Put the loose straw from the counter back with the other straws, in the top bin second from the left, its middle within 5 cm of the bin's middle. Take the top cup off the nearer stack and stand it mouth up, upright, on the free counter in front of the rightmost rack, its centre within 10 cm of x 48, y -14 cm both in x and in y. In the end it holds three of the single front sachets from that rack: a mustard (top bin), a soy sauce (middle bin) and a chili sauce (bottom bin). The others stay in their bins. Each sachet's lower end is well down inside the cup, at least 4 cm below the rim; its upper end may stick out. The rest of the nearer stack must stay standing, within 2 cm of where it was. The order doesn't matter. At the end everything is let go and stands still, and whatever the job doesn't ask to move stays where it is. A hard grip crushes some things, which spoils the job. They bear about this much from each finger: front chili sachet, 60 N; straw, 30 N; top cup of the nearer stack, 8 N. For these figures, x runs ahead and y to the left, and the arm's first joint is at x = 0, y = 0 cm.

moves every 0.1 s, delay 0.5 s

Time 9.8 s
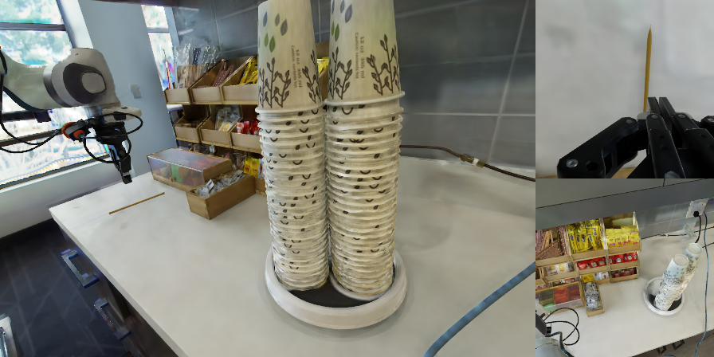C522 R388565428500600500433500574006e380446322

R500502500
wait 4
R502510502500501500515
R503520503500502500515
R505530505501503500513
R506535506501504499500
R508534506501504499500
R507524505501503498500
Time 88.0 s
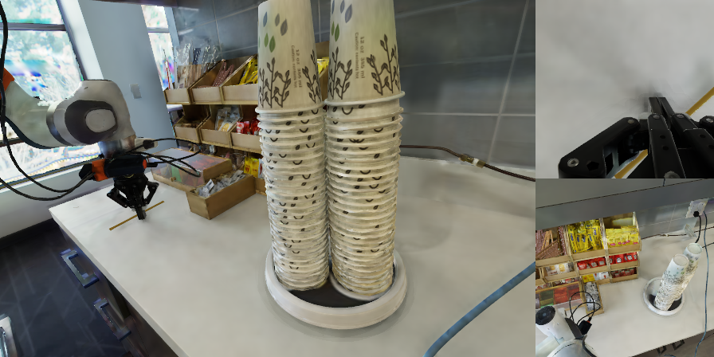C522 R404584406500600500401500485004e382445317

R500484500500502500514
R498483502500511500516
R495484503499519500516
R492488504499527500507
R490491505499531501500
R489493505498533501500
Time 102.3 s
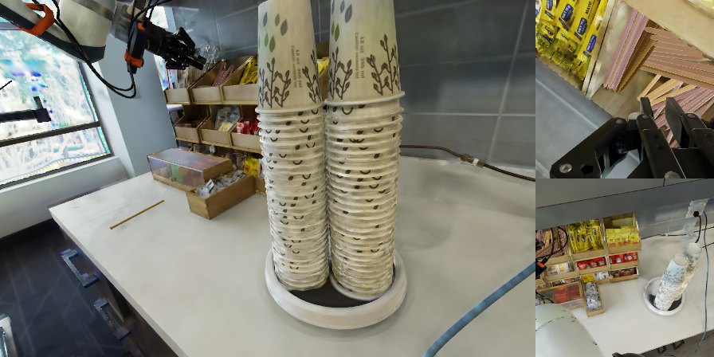C522 R453490462578552534438561549020e386447322

R471512461496491505500
R476509469497493503500
R475515473496495505500
R473523476495496507500
R471530478495497509500
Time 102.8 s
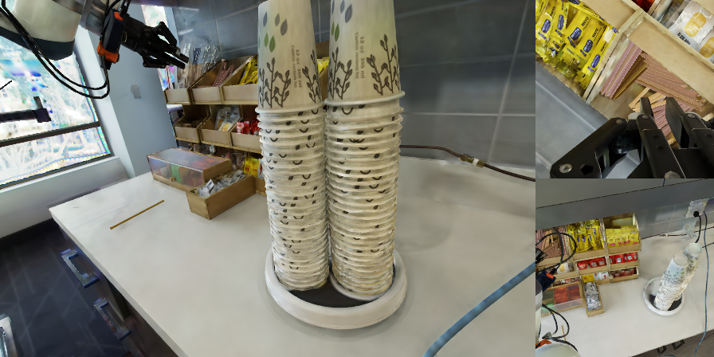C522 R443490446571557541430560538020e372442305

R476525484496497507500
R478529487495499508500
R478533490495501509500
R478540491494502511500
R481533494494502508500
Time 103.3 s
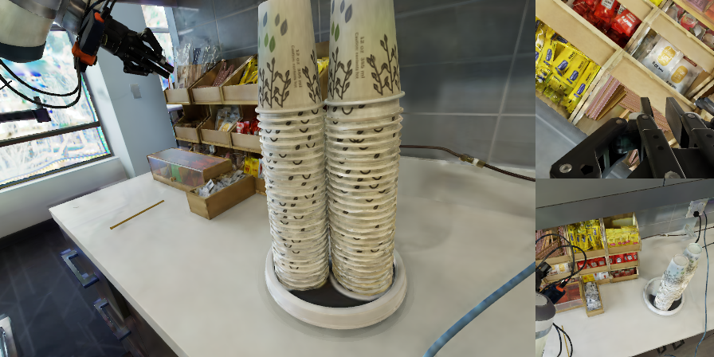C522 R436495435565564541424555534020e364442296

R482534495494502509500
R481537496494503510500
R479542496493504512500
R482535499494503509500
R482537499494504510500
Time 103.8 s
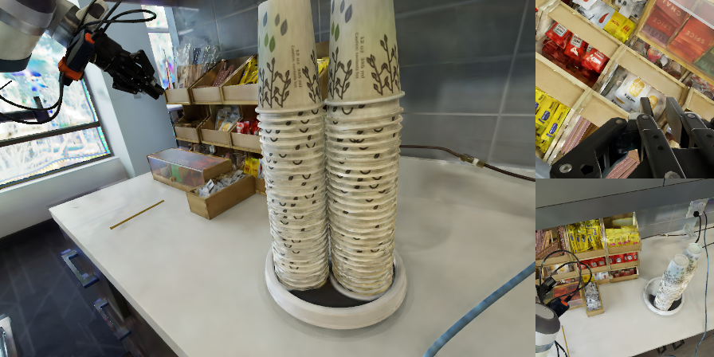C522 R428509428556575536417545534020e362442292

R481539498494505511500
R478544497493506512500
R481536500494504510500
R481537500494504510500
R480538499494505511500
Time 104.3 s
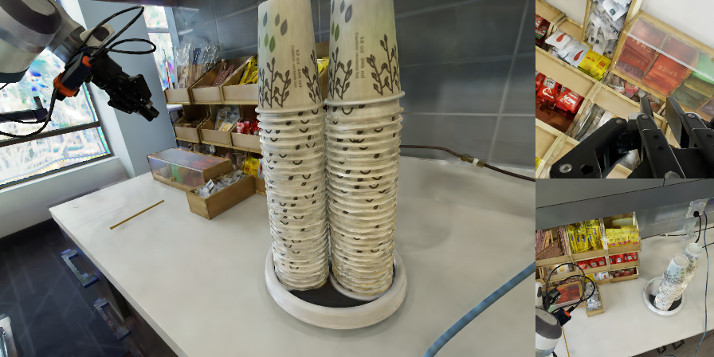C522 R422522424547583529414536536020e363442293

R478543497494506512500
R481536499495504510500
R481537499494504510500
R480539499494505511500
R478543498494506513500
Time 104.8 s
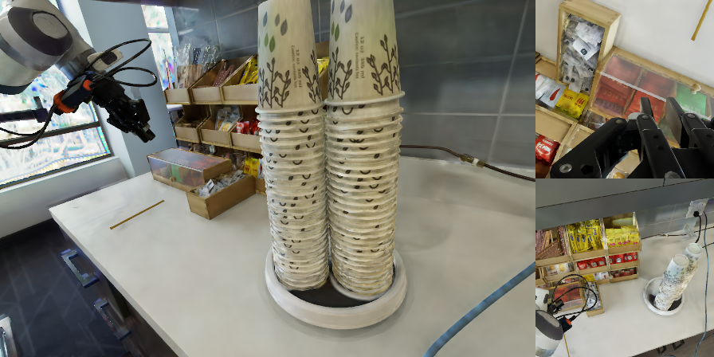C522 R417535421538590521412528540020e366441297

R481536500495504510500
R481537500495504510500
R480538500495505511500
R479539500495505512500
R482532503496503509500
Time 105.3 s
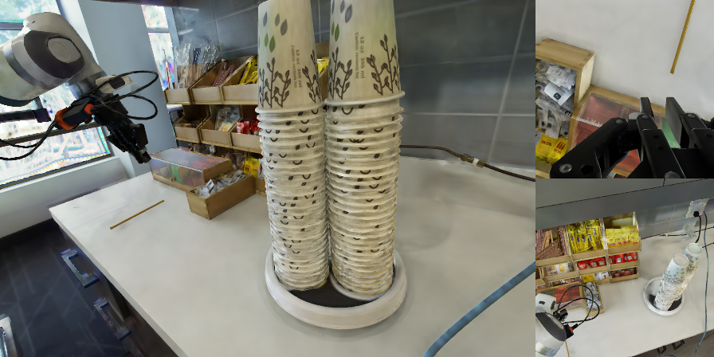C522 R410550417525596513413516546020e370441302

R484529504497502508500
R485525506497502507500
R486523505498502506500
R487520506498501505500
R490515507499500504500
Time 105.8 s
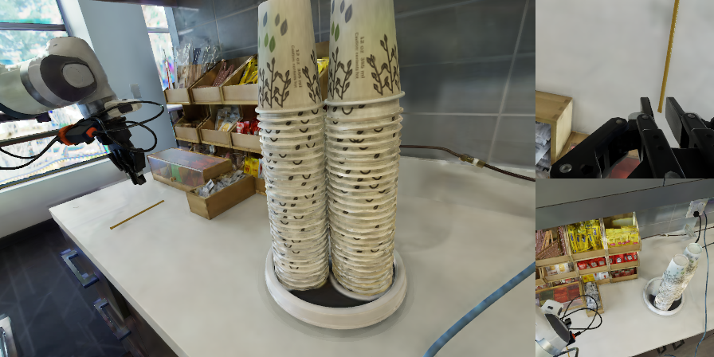C522 R405564412512599505414508551020e374442307

R491512508499500503500
R491511508499500503500
R491511508499500503500
R490512508500500504500
R490512508500500504500
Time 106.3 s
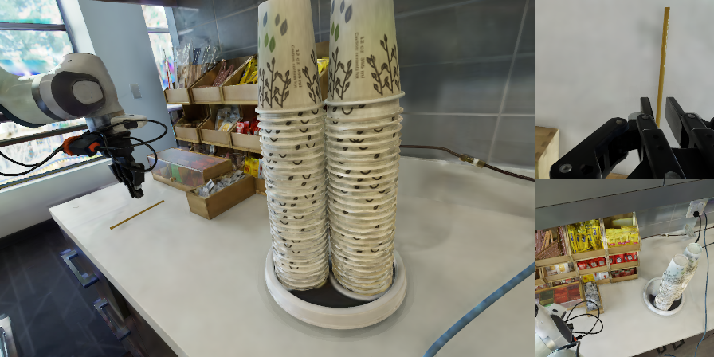C522 R402571411505600501416504554020e377443311

R491512507499499503500
R493509508
R494507509
R494504509
R494503510
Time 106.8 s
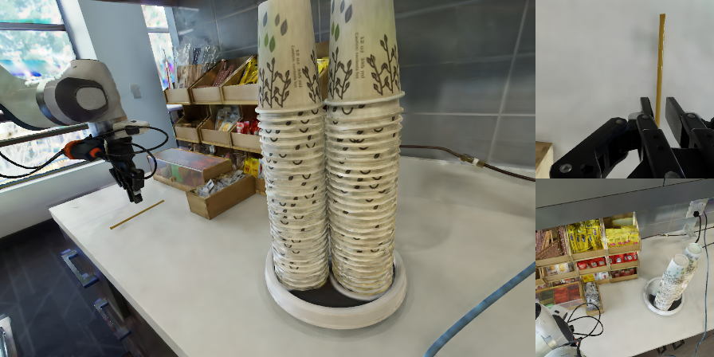C522 R401574410502600500417501556020e378444313

R495503510
R495503510
R495502510
R497502508
R499501506
